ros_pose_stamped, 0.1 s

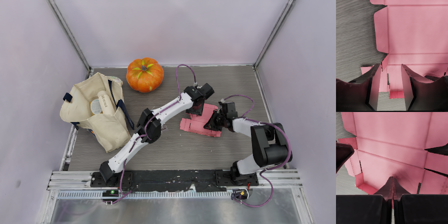R 282 -188 17, 46 42 -78, -17 -82 -54, 0. L 349 -121 46, 36 -10 -93, -25 -97 1, 35. Camera -168 12 962, 50 1 -87, -1 -100 -2
right_pose: {position: {x: 0.2822, y: -0.1883, z: 0.0173}, orientation: {x: -0.933, y: 0.149, z: -0.204, w: 0.258}}
right_gripper: {position: 0.0000}
left_pose: {position: {x: 0.3492, y: -0.1211, z: 0.0463}, orientation: {x: 0.974, y: -0.123, z: 0.190, w: 0.030}}
left_gripper: {position: 0.0351}

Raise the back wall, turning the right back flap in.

right_pose: {position: {x: 0.2755, y: -0.1948, z: 0.0070}, orientation: {x: -0.941, y: 0.153, z: -0.190, w: 0.234}}
left_pose: {position: {x: 0.3496, y: -0.1146, z: 0.0298}, orientation: {x: 0.977, y: -0.122, z: 0.174, w: 0.015}}
left_gripper: {position: 0.0338}
